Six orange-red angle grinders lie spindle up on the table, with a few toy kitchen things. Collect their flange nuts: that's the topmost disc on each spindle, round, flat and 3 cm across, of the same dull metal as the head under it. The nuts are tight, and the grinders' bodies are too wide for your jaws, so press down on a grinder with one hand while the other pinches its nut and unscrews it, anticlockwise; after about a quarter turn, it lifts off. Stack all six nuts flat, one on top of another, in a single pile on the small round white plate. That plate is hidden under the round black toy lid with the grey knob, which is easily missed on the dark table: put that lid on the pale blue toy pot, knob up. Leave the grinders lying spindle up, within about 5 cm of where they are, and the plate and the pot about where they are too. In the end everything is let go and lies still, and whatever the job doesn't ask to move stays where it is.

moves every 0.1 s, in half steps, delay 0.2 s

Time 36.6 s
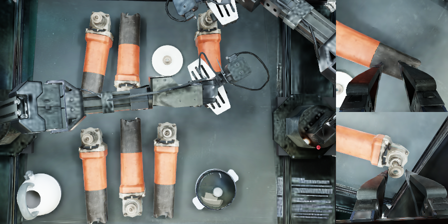C587 R535683326502600496462504592030 L540695279542587526552500414025

L500494500
hold
hold
hold
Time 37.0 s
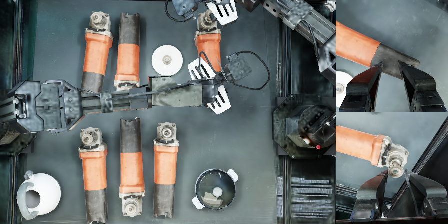C587 R535683325502600496461504592030 L540694279542587526552500414025

hold
L497488499
L493474500
R494492494 L459464491
R487486487500502500490 L426462486
R455496463503508501490 L391468478
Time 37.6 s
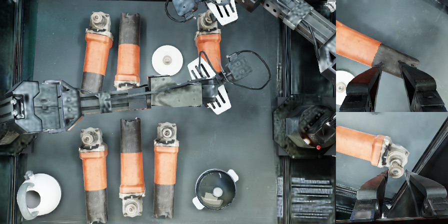C587 R535683325502600496461504592030 L539691279542587526551500414025

R426510441503512501490 L367480474
R399526417504514502490 L357486466
R388542411503516501490 L352492467
R392568413502518499490 L362496467
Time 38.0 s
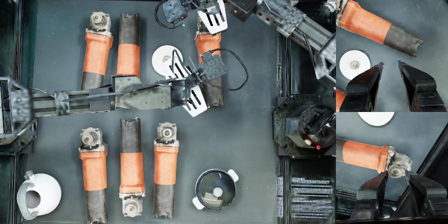C587 R527682318501600498468503595030 L520682276544586526552500414025

R398584418502520499490 L372504471
R428598444502516499490 L400512478
R455606467503512501490 L427518483499500506500
R481590489502510499490 L457526489499500506500
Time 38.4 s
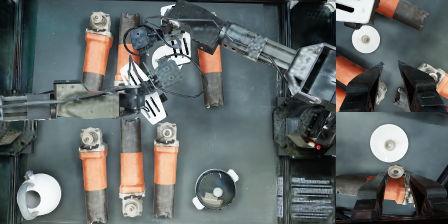C587 R508692302501600499479501598030 L498676272545585526552499414025

R499576498501506497490 L480530494498500508500
R507554500 L490532495498500508500
R509546499 L492532495498500508500
R509532499 L492532495498500508500
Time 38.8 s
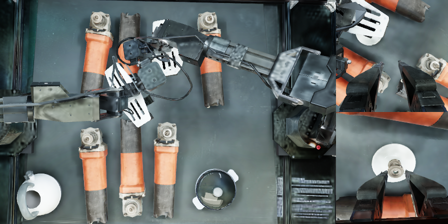C587 R503704300499600501484499599030 L492675271546585526551499414025

R509524499 L492532495498500508500
R509518499 L494528494498500508500
R509520499 L498522497499500506500
R509520499 L497514499
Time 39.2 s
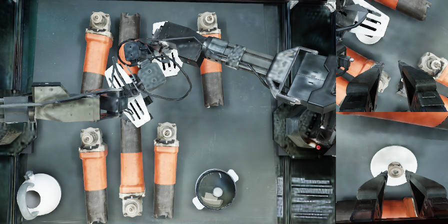C587 R503707300498600501484499599030 L491676271545586526551499414025

R509520499 L497508499
R506512498
R504508500
R503504498
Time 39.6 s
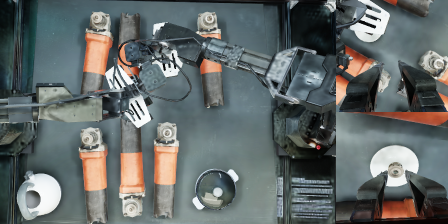C587 R504708300500600501484499599030 L491679270543587526551500414025

R500502500
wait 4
R500498500500500500514
R500498500500500500514
R500498500500500500511
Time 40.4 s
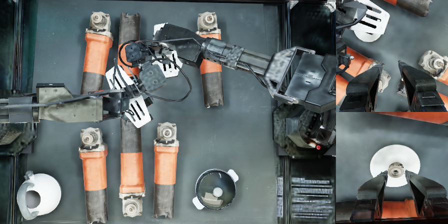C587 R505709299501600500484500599030 L491679270543587525551500414025

hold
hold
hold
hold
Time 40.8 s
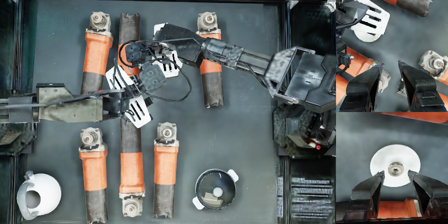C587 R505709299501600500484500599041 L491679270543586525551500414025

R498480501499500503500 L501490502499504503500
R498462501 L501480502499510503500
R469432518497496521482 L500460500495526508530
R437406536495492537482 L501440502493538512530
R402410566494492554489 L489424509493550514518
R381422589491494563500 L479416509492560517500
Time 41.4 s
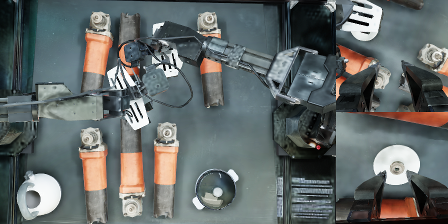C587 R502705299496600498481502598030 L490677268541589519539502408044

R383450587489494557500 L458432508492572522500
R392468579488496548500 L439450508494578523500
R421486555493498533500 L438488507497580525500
R447500536496498524500 L445516507502582525500
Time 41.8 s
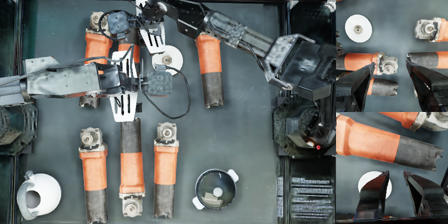C587 R482694311465593490476501597024 L484668269530595501496502400054

R472506520497498514500 L463546505509584525500
R486510516500500507500 L474568505512584526500
R495502515 L484578501515574524500
R497496514 L488578496516568521500
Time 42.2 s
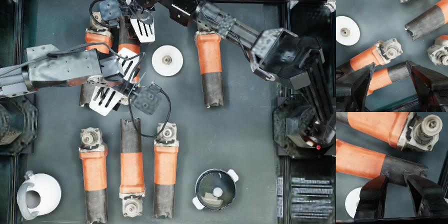C587 R474695315454588486474501596024 L476671270515599493451501413054

R498492511 L494564494510546512500
R498490511 L498554497504524507500
R499492510 L497538499501508502500
R502494506 L497528499
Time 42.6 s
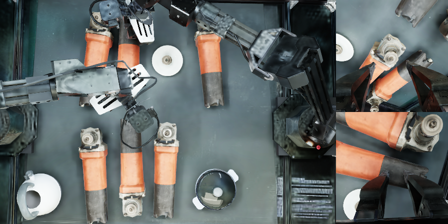C587 R473696316454588487474501596024 L474685271500600500419500442054

R500496504 L499514498
L498506497
L498502497
hold
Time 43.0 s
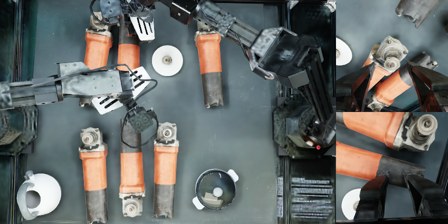C587 R473696317453587487474500597024 L474689271500600501418501443054

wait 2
R502510499 L498500497498502501490
R502524499 L499500498498502501490
R505530497 L499502498498500501486
R511534495 L499502498500500500490
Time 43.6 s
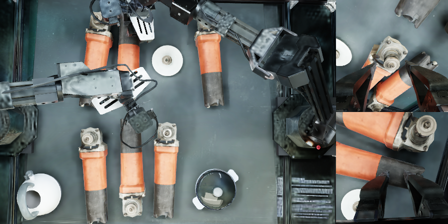C587 R473696318452587488474499597024 L473689271500600501417500444048

R511526495 L498500501500500500460
R511524495 L500500500500500500463
R508524495 L498500501500500500471
R508524495 L500498500500500500471
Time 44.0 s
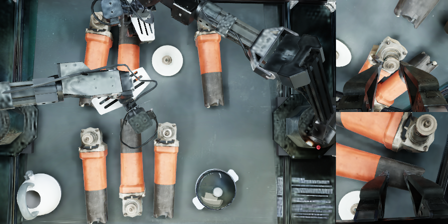C587 R473697318450586488474499597024 L473690271500600500417500444030

R508524495 L500498500500498500471
R510526494 L500498500500476500490
R511524495 L500498500500454500490
R510524494 L502498499500420500490
R510524494 L502498499500394500490
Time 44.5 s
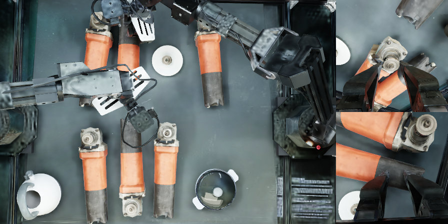C587 R473697318450586488475499597024 L473690271500600500422500437030

R508522495 L502498499500382500490
R509522496 L502498499500380500490
R509522496 L503498501500380500490
R508522495 L503498501500380500490
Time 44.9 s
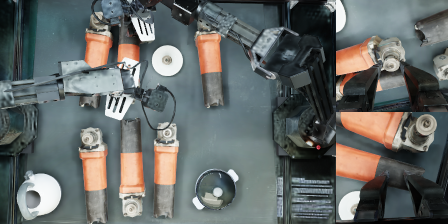C587 R473697318450586488475499597024 L473690271500600501469500405030

R509522496 L503498501500380500490
R509522496 L503498501500380500490
R509522496 L503498501499380498490
R509522496 L500502500498380501490
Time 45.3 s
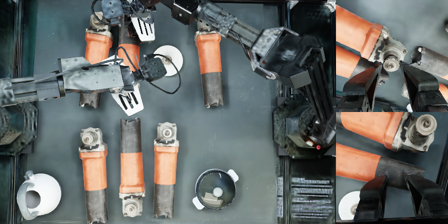C587 R473697318450586488475499597024 L473689270499600500554501416030

R509522496 L500506500498402501490
R508522495 L498508501498424501490
R509522496 L498502501500458500490
R509522496 L500496500500484500490
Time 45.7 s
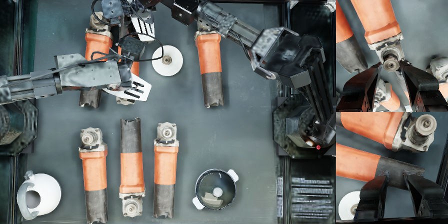C587 R473697318450586488475499597024 L473688270500600499596500470030

R506508498 L500484500
R503492501 L500472500
R503482501 L501466502
R500472500 L503464501
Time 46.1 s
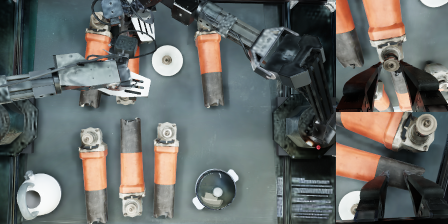C587 R473697318451586488474499597024 L473688270499600499598501482030

R497472502 L504472502
R494476502 L508478505
R494480502 L508480505504498495490
R494482502 L508484505504498495490
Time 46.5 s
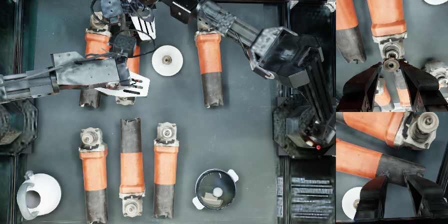C587 R474696317454588487474501596024 L472685270497600497598502482030

R494482502 L508484505504498495490
R494482502 L508486505
R494484502 L508488505
R496488500 L504490502
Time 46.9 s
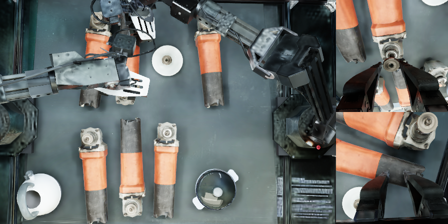C587 R474695317454588487474501597024 L473684270498600498599501483030

R497492499 L500496500
R497494499 L500498500
R499496498
R499496498
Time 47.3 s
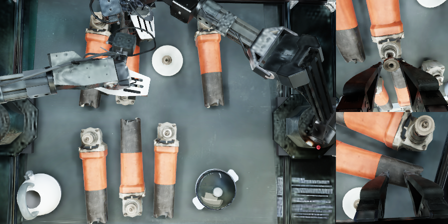C587 R474694318453587487474500597024 L473683270500600499599500483030

R499496498
R499496498
R499496498
R499496498
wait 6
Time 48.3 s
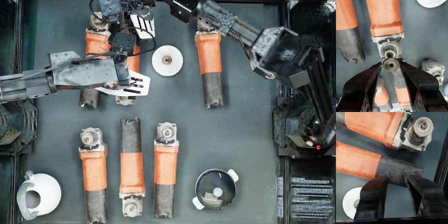C587 R474693318453587487474500597024 L473683270499600499599500483030

R506486501498502501500
R510472501498504501500
R551460505500512500500
R590460511499520498500
R627458520499530498500
R649466528497538499500
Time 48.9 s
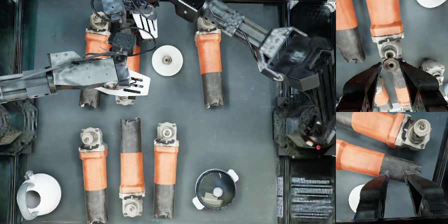C587 R477688316451587489477500597024 L473683270500600499599500483030

R658472527499540498500 L509494506500506500490
R657476522496542498500 L513486513500510500490
R657480518495540496500 L541500542500532500490
R657482518495538496500 L565516568499550503490
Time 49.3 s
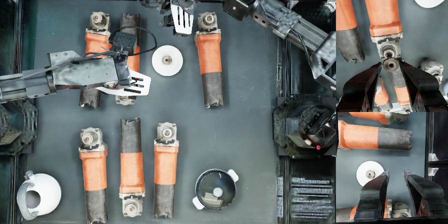C587 R502678320449586500499500600024 L474681271500600499598500482030

R647488517497534495500 L585532595499566503490
R637490517495530496500 L594538606499578503490
R605500511495522496500 L595552607501584502490
R579508508495516496500 L595562603500584500490
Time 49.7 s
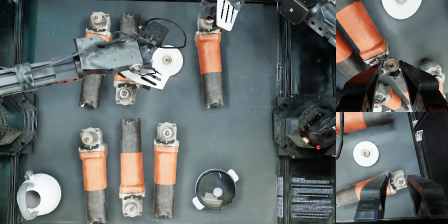C587 R524671323450586510519500598024 L485682279500600499589500454030

R543520503494508494500 L571576580500572500490
R519524500494502494500 L548588560500558500490
R507528500494500494500 L524574534500536500490
R506528501494500494500 L510558520502520499490
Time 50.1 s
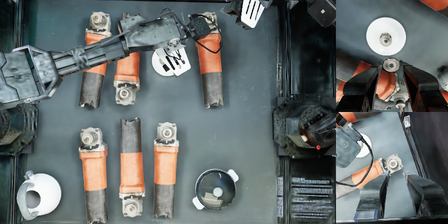C587 R539667325450585516530500595024 L502694296499600500548500412030

R506528501494500494500 L504536514501508497490
R508528502494500494500 L497530509
R506526501495500496500 L491522508
R504518502 L491514508
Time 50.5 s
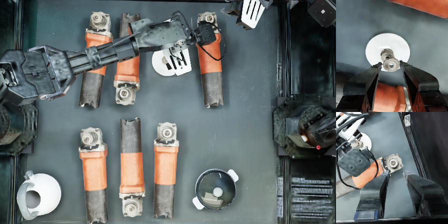C587 R539667324451586515530500595024 L505703298501600500537500407030

R502510503 L491510508
R501506502 L491510508
L491510508
L491510508
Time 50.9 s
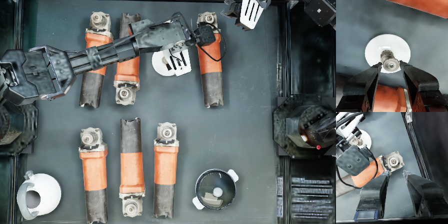C587 R540670324452587513530502595024 L505704298501600500536500407030

L493508507
L497504502
hold
hold
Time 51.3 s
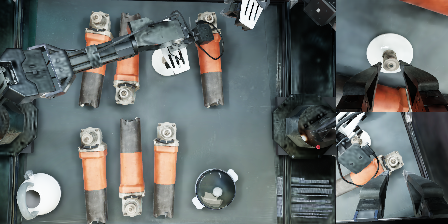C587 R540670324452587514530501595024 L504705300500600500537500407030

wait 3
L500506500
L502512499
L500516500
L501516497
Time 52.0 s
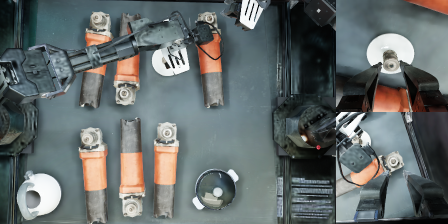C587 R540670324452587514530502595024 L504706300500600500537500407030

L502508499
hold
hold
hold
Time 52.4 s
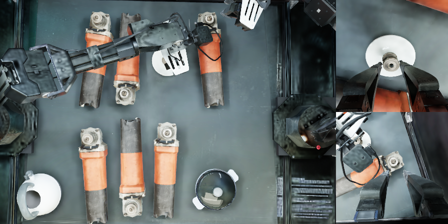C587 R540670324452587514530501595024 L504708299500600500537500407030

hold
L502500499500500500514
L502500499500500500514
L502500499500500500512
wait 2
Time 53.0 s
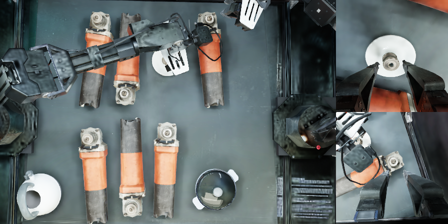C587 R540670324452587514530501595024 L504708299500600500536500407042

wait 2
L500476500500504500500
L501454497502508499500
R491492489 L494430461502526499512
R482488476500496500500 L489406428502540496512
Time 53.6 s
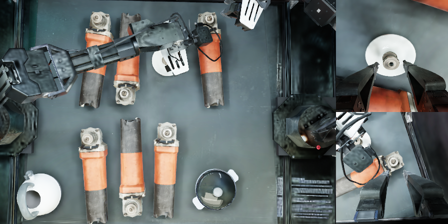C587 R540670324452587514530502595024 L504708299499600499535500406043

R457496440500488500500 L481408382501558494507
R432504408501480502500 L474426353501568497500
R414514384503474501500 L469444341499574498500
R407520374503470501500 L466452341499578498500
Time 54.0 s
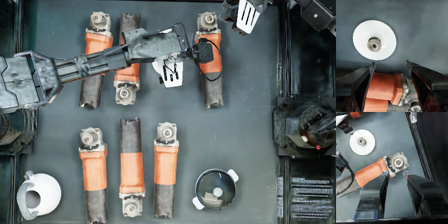C587 R538670321453587512529502596024 L501697290499600500515500401054

R407524370503468501500 L463456343499580498500
R408524371503468501500 L461458344499582498500
R406528373501468502500 L461458344501584497500
R408532371500466500500 L461460347502586499500
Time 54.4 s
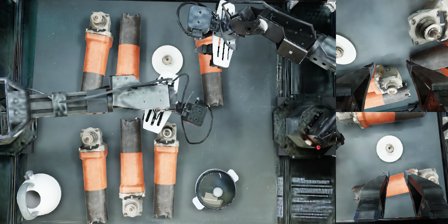C587 R520674298451587504510501600024 L495688259499600500460500408055

R406530373501466502500 L461462347500584500500
R402524373502466503500 L458462346500584500500
R400520374502466503500 L458462346500580500500
R400518374502466503500 L458462346500578500500
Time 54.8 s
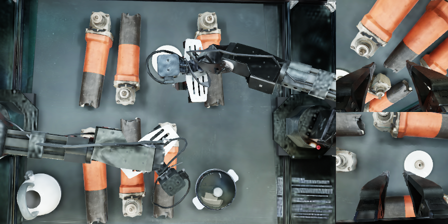C587 R506681276452587493489502599024 L489682232500600500419500442055

R399518372502468503500 L463468346500574500500
R399518372503470505500 L464478345497572499500
R407516381502474506500 L472520375498560501500
R417516394502478506500 L478556407500548500500
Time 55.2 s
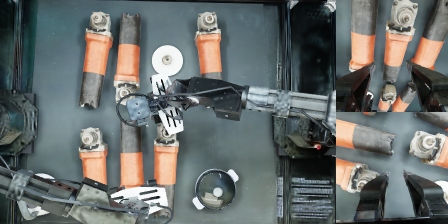C587 R490688254455588484470502595024 L482676205500600501401500487055

R440514425502486506500 L490566452500530500500
R456512450502490506500 L495566482501516502500
R472508475500494504500 L496554498502506503500
R481504486 L494542502
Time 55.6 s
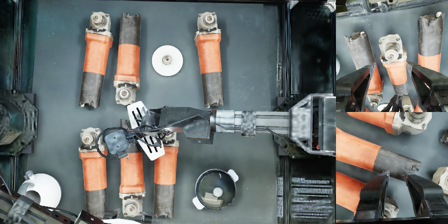C587 R478694238457588479459501591024 L479683189501600500401501515055

R486494490502498506500 L495528503
R487486491502498506500 L495518503
R492484491 L495514503
R492484491 L494510502
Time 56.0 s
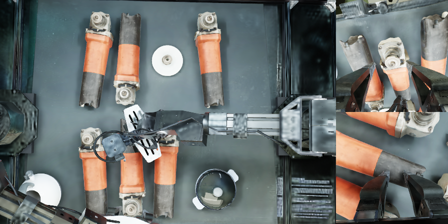C587 R477697237457588479458501591024 L479688189501600500401501516055

R492482491 L494510502
R492484491 L494508502
R492484491 L496506500
R494486494
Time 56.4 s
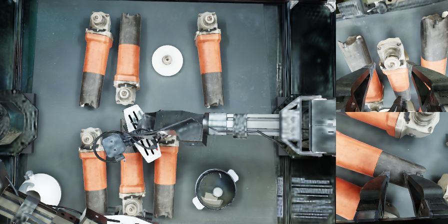C587 R477697237457588479458501591024 L479688189500600500401500516055

R496488498
R497490499
R497490499
R497492499
R498494501
hold
